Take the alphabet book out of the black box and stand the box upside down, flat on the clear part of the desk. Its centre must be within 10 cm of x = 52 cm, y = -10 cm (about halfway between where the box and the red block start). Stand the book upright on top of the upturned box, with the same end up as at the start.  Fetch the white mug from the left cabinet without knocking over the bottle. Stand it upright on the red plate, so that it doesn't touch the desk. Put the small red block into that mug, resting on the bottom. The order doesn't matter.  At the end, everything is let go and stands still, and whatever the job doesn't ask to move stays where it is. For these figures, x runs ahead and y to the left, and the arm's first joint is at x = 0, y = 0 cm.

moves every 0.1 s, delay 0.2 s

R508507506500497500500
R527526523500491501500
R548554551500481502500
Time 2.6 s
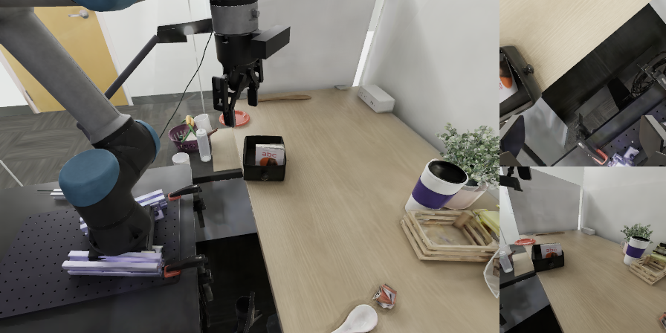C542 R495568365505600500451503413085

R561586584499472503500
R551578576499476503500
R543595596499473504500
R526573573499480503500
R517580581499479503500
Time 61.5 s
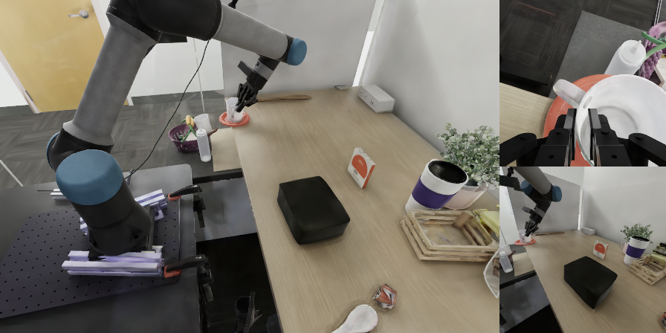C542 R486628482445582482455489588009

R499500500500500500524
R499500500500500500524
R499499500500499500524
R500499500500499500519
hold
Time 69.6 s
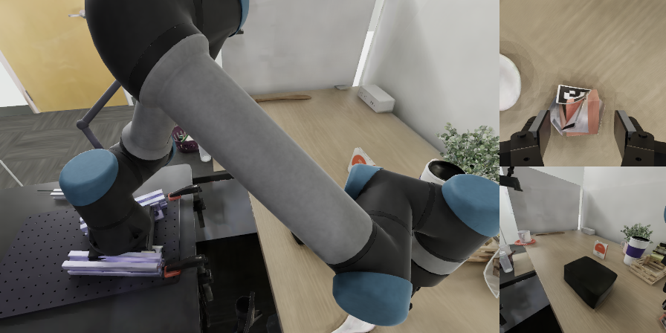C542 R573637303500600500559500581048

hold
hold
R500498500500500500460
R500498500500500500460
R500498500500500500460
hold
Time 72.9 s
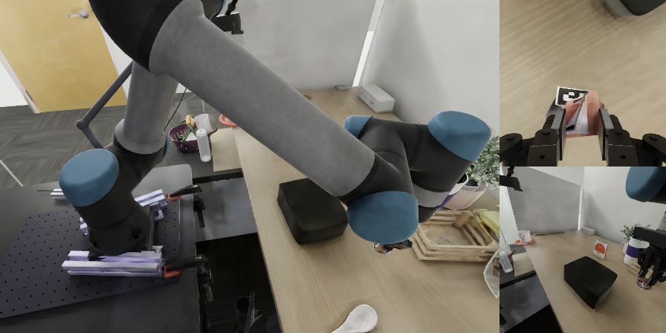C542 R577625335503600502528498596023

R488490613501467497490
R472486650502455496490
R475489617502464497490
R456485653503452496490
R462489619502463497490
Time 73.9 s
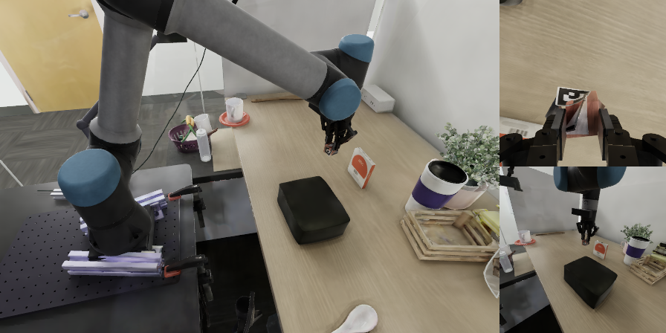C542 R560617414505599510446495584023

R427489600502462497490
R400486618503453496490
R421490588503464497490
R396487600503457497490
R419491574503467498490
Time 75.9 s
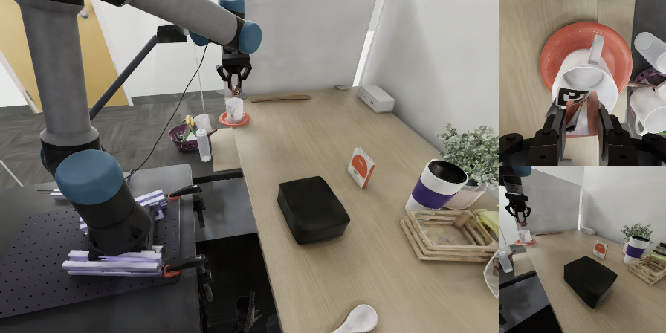C542 R484606487497598521401500486023

hold
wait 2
R501519505
R500555513
R498574516
R498566514
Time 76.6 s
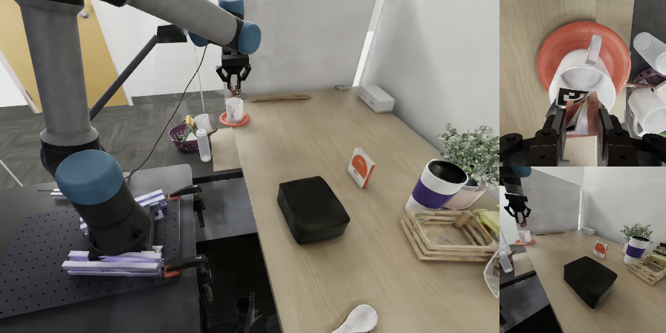C542 R484608487497598521401500486023

R498548509
R498528505
R499515502
R499508501
R500504500
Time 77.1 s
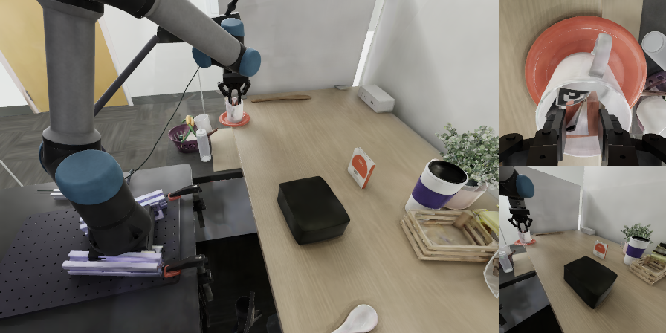C542 R483624491497598521401500486023

hold
hold
R500498500
R500497500
R500497500
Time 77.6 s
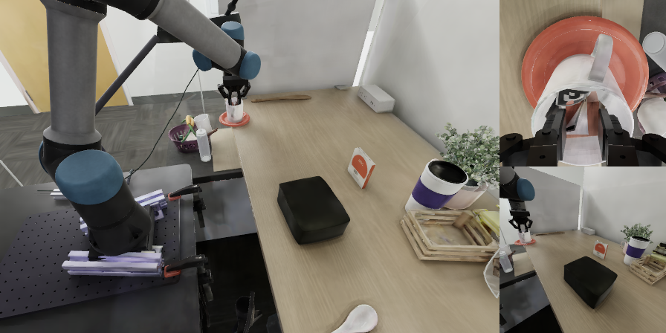C542 R483625491497598520401500486023

R500497500
R501497500
R501497501
R501498501
hold
hold
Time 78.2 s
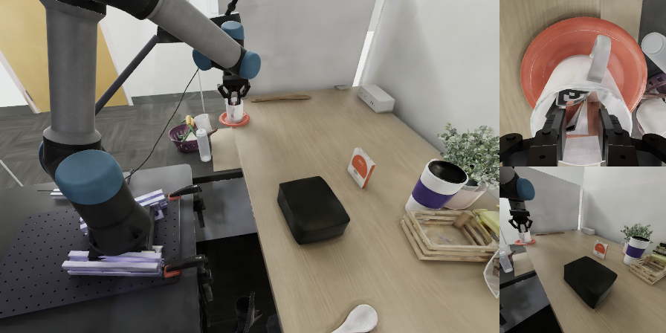C542 R483625491497598520401500486023

hold
hold
R500500500500500500514
hold
R500500500
R500499500
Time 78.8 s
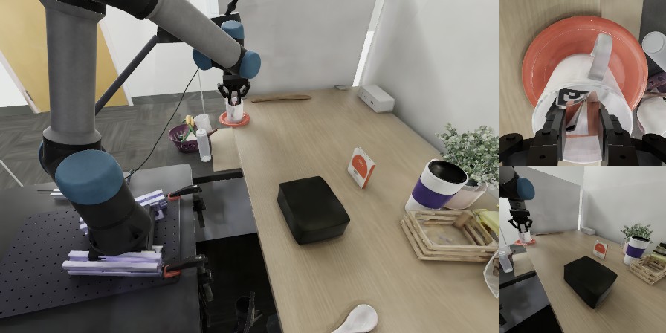C542 R483625491497598520401500486023

hold
R500499500500500500490
R500493498500500500490
R500488497500500500490
R500483496
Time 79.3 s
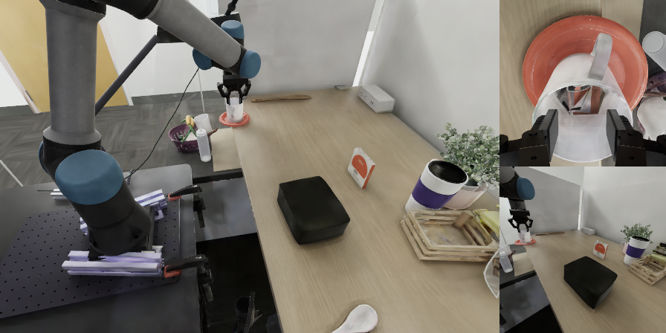C542 R483624491497598520401500486037

R501480495
R501478495500500500510
R501478494500500500510
R501483495500500500510
R501488497500500500510
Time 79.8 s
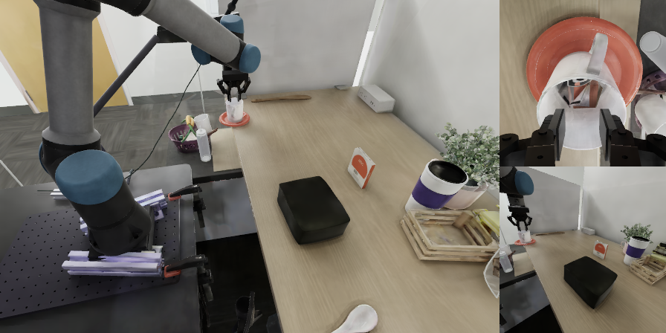C542 R483619490497598520401500486027

R501493498
R501497499
hold
hold
hold
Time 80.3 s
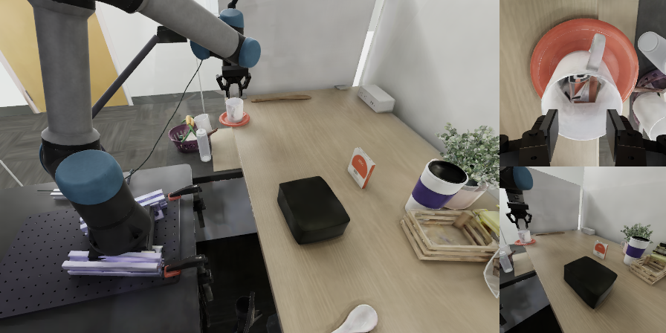C542 R483616489497598521401500486037

hold
R501500499
R505500499500503501500
R510500497500507501500
R517500495499512502500
R525500492498517503500
R533500489498522504500
R540501486497527504500
R547501482497532505500
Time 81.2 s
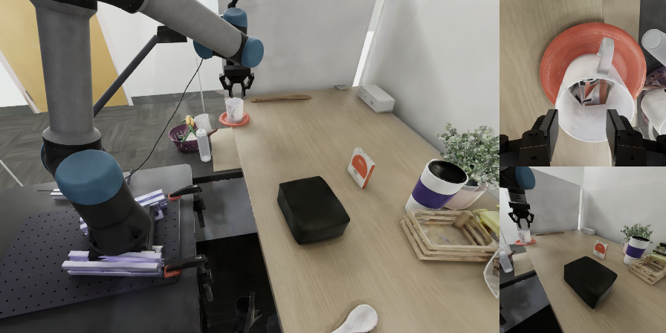C542 R488615487498598520400499496037

R553502479497536505500
R559502475497540506500
R564502471497544506500
R568501467496547506500
R571501462496550507500
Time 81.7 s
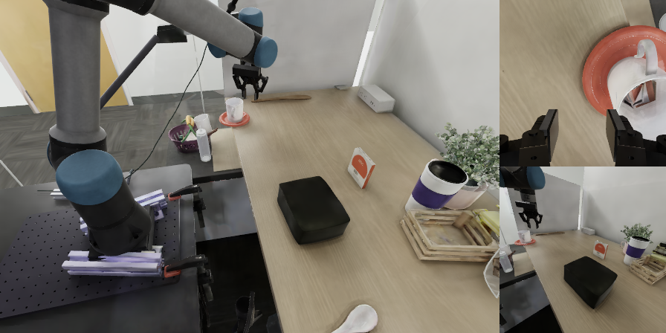C542 R503615482500598518405494532037

R574501458496552507500
R575501453496555507500
R576502449496556507500
R577502445497558507500
R576502441497559506500
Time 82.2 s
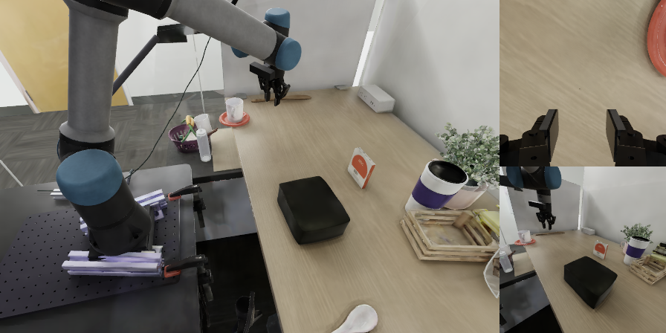C542 R526614470502599514436490576037

R575502437497560506500
R574501434497560506500
R571501431497560506500
R568501429497560506500
R565502427497559505500
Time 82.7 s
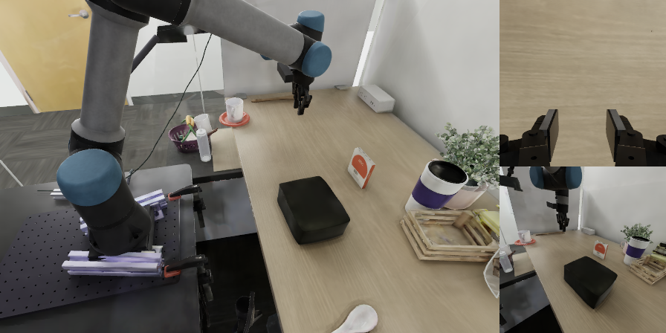C542 R548613451503599510493490599037

R561502426497558505500
R557502426497556505500
R553502427497554504500
R549502428497552504500
R544502430497549503500
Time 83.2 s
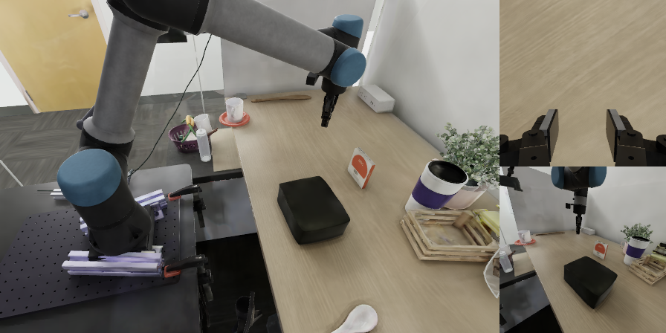C542 R567613429503600505551494586037

R540503433498546503500
R535503437498543503500
R531503442498539503500
R526503448498535502500
R522503454498530502500
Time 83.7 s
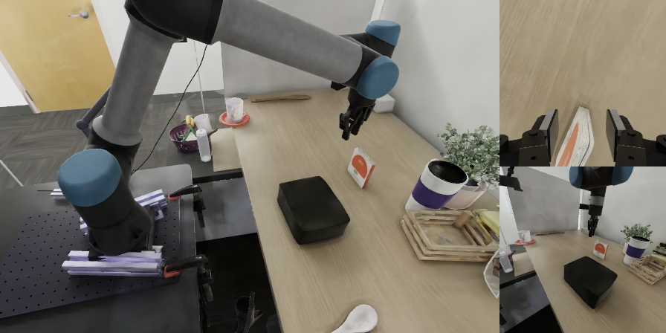C542 R580612409502600502586498551037

R518503461498525502500
R514503469499520501500
R509504478499514501500
R506504486499509501500
R503504492499505501500
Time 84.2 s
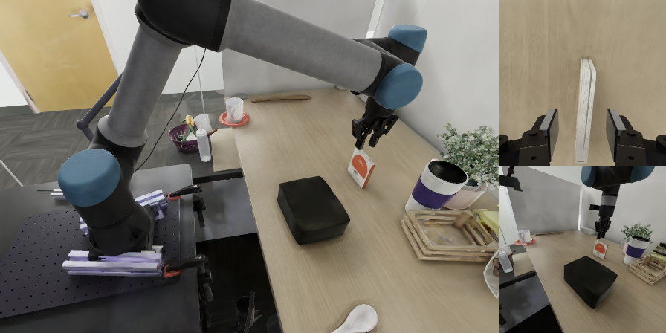C542 R586612397501600500597499526037

R501504496
R501504498
R500504500
R500504500
R500503500
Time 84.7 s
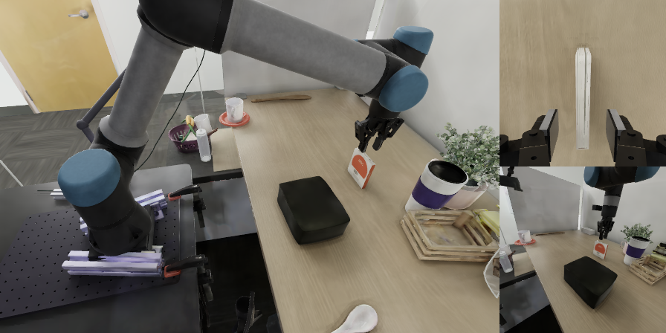C542 R587612395500600500598500522037

hold
hold
hold
hold
hold
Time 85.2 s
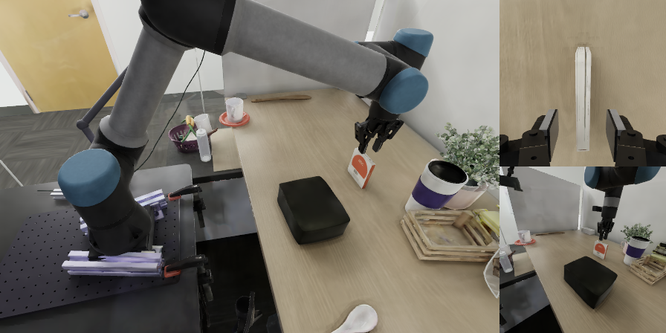C542 R587613395500600499598500521037

R500515501
R500544502
R500559502
R499553502
R499539502
R498523501
R498512501
R498506501
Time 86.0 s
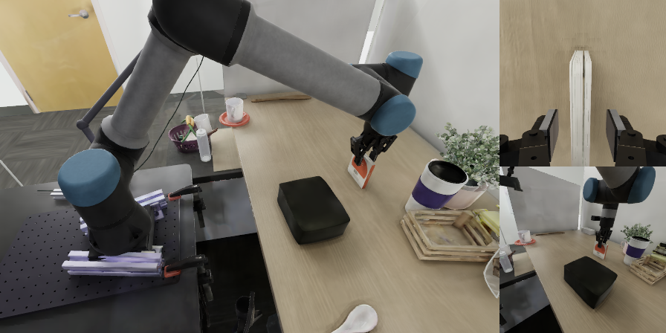C542 R587626395500600499598500521037

R499504501
R499502501
hold
hold
hold
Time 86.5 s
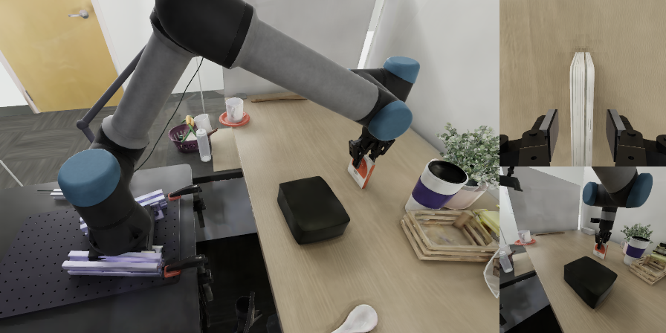C542 R587628395500600499598500521037

hold
R500499500500500500463
R500499500500500500463
R500499500500500500463
hold
R500499500500500500472
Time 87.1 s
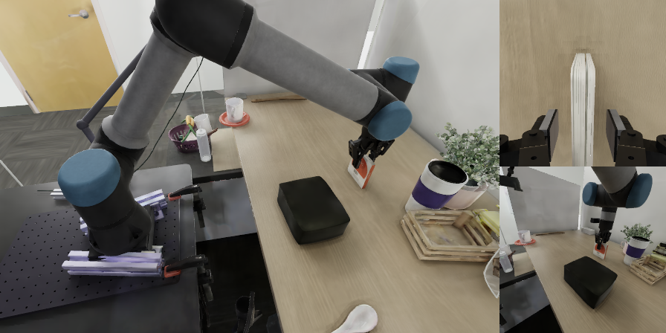C542 R587628395500600499598500521028

R500499500500500500487
R500499500500500500487
R500499500500500500487
hold
hold
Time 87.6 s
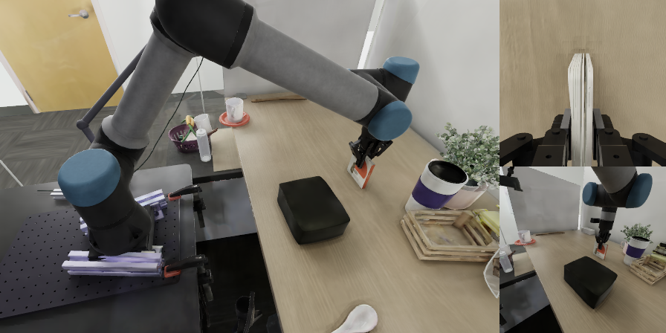C542 R587628395500600499598501521013

hold
R500493500
R500487499500499499490
R500481499
R500477499
R500475499
